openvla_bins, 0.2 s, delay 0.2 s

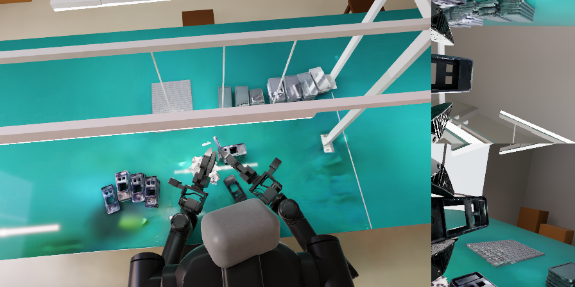R 33 46 1183, -72 -60 35, 20 30 93, 59. L -9 27 1193, 35 -92 14, -17 -21 -96, 76. Camera 1290, -1 -38 -93

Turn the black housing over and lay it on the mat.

128 128 128 128 128 128 124 132 126 128 128 127 129 204
